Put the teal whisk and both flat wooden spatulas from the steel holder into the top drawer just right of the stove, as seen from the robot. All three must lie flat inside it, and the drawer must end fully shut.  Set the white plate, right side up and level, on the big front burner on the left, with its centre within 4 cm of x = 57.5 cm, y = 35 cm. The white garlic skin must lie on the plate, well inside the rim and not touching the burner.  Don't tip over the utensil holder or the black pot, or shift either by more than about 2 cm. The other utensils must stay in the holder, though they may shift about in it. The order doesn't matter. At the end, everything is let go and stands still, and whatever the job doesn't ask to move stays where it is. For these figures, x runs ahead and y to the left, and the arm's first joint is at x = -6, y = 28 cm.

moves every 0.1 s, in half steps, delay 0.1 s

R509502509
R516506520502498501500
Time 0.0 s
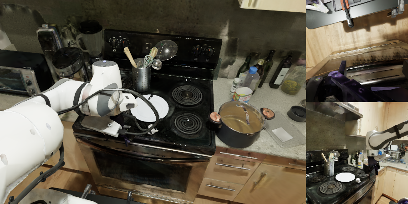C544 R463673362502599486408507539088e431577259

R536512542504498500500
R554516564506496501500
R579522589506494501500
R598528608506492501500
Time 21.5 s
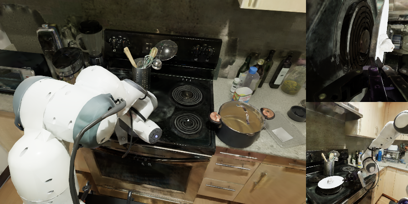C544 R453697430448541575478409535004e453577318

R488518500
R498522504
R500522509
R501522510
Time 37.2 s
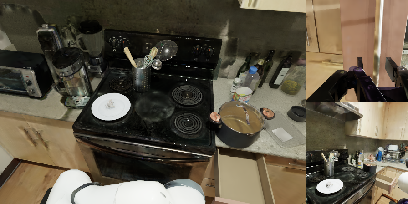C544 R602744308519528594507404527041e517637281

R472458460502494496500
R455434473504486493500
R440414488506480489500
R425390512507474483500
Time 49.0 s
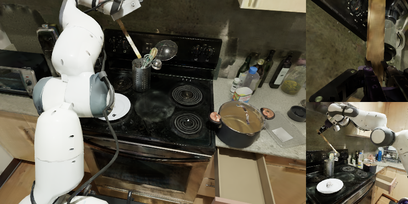C544 R452589499489572569415529456017e444594346

R604490354465562481490
R605504352467564485490
R603516349469564486490
R601528348473564487490
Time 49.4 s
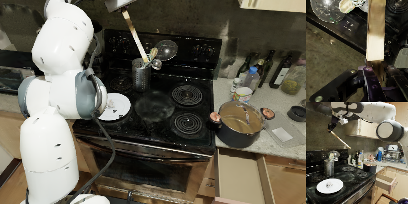C544 R468585482516581557408533479017e442587338

R599534347474564488490
R598542346476566489490
R596544345478566490490
R593546346479564489490
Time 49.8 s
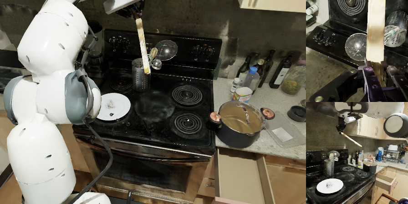C544 R486587461541584535409541509017e441582330

R591546349479564489490
R590548351479564489490
R589548353481564489490
R592548356482564488490
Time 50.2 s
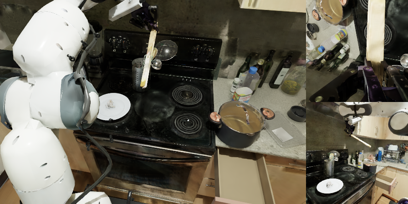C544 R503591440556582508422550537017e441579325

R591550358483564486490
R592554361485564485490
R595558363487562486490
R597564364490564485490
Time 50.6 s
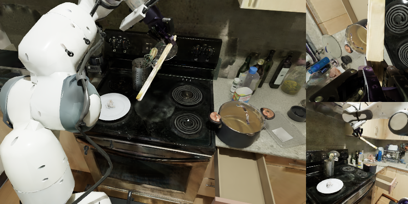C544 R522596416561575476449561561017e443579324

R600570366491564484490
R598576369493564483490
R598582374494564481490
R598588378498564478490
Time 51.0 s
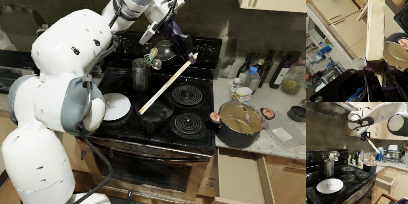C544 R536603398557569455477566572017e446579324

R599592381499564477490
R598598383502562476490
R599602385504562475490
R598610392509558471490
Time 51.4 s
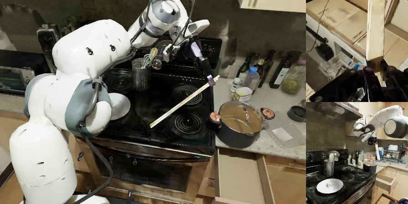C544 R553614379546562437514565574017e451581327

R600618400513556468490
R596628407518554467490
R593636412523552467490
R591644417525550466490
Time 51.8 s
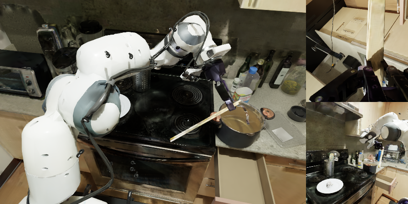C544 R571628360535556425555552565017e458585331

R589648421527550462490
R586650422528548461490
R585652423529548459490
R585652423531548460490
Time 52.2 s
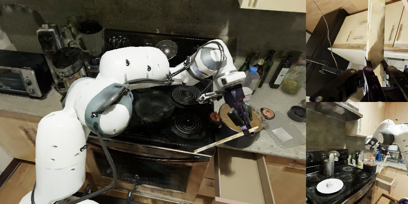C544 R584644348529557423578532554017e464590335

R585654423531548460490
R584660430534548462490
R583666436538548464490
R579676452546548470490
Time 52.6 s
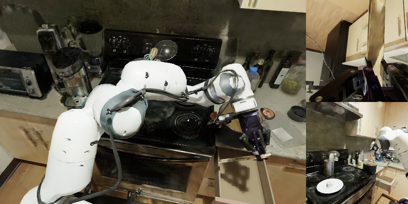C544 R597663335524561424594505533017e473597338

R577682467550546475490
R568690492558542486490
R560696512566538492490
R545698534572532501490
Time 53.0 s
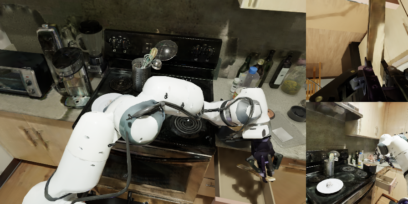C544 R608692328515576437599485506017e486608337

R535694549576526507490
R527688560578522511490
R524684568582518513490
R521674566578512511490
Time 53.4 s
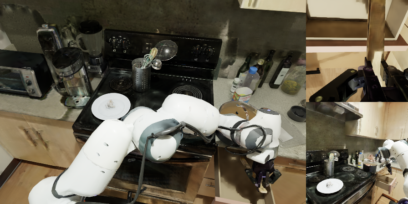C544 R612717333507592462599488489017e497616333

R520664559575508509490
R519644549566506504490
R516628543559504500490
R514604537549500497490
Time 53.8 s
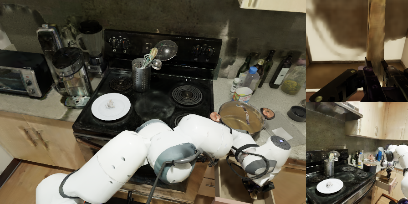C544 R614741339501600493598498480017e506625325

R511586534543498496490
R509560530535498494490
R507540524528498495490
R505520521521498495490
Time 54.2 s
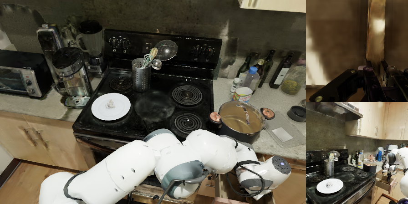C544 R615754341502600509598500479017e510632320

R504508518516500495490
R504500518514500496490
R502500517513500498490
R501500514513498498490
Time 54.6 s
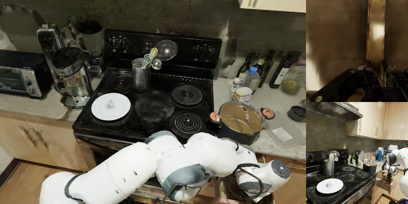C544 R616756342503599512598500479017e511633319

R500502513513498498490
R500502509510500499490
hold
R496502500
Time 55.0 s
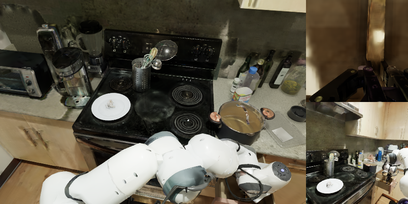C544 R617756344503599517598500480017e512633318

R496502500
R493500501
R493500501
R496498500
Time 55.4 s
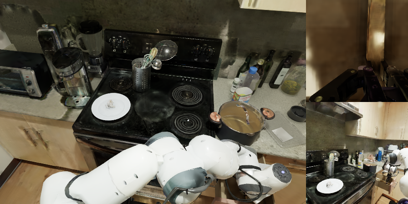C544 R616756344503598518598500480017e512633317

R496498498
R498496499
R498496499
R498496499
R498496499
R498496499
R498496499
R497496496
R497496496
R497498496
hold
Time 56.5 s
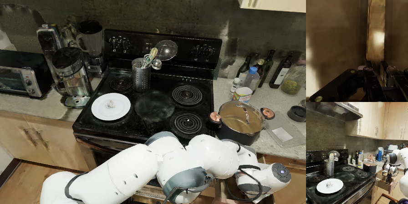C544 R616756344503598518598500480017e512633318

hold
hold
hold
R502500501500500500524
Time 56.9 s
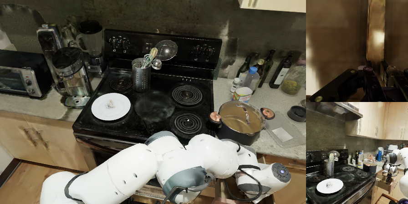C544 R616756344503598517598500480017e511632318

R502500501500500500524
R502500501500500500524
R502500501500500500514
R500488500
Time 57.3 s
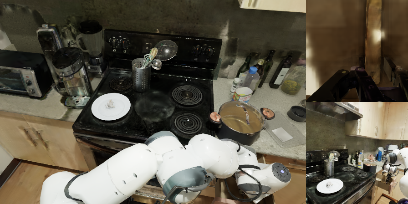C544 R616756344503598517598500480041e511632318

R498474499
R494442499
R488412500497500501500
R476380503496498503500
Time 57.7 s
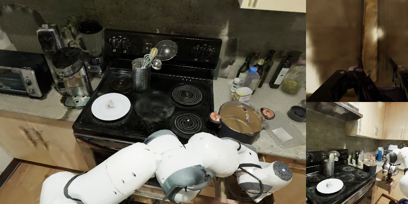C544 R617750344505598517598498480041e510628318

R463360505494496506500
R439356512492490511500
R421360516487486516500
R393374529482478517500
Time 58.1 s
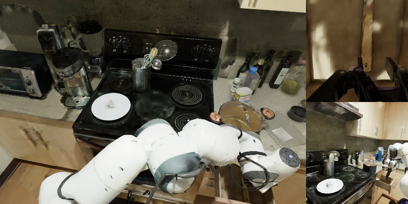C544 R614729347504599516599499484041e504615319

R375384537478472520500
R362390544475466521500
R357390545472464521500
R360388544471462520500
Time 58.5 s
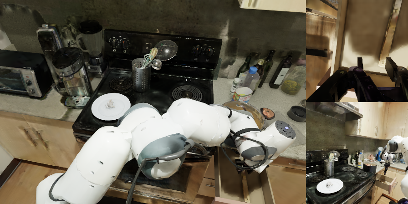C544 R599714355494599509600506499041e495604321

R364386540472462519500
R370388543472462514500
R375392546474460511500
R378398557476458503500
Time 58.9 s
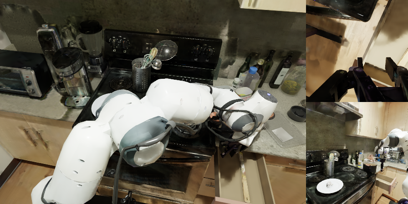C544 R576695367484599494596517522041e482593323

R381404567479456497500
R383412577482454490500
R386418584484452484500
R390424588486452479505
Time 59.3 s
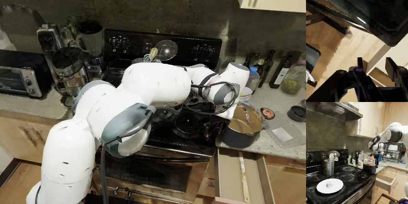C544 R558682382490598484589516543041e471586323

R395428593488452475505
R400434600493452471505
R408438607498450467500
R416442613500450462500
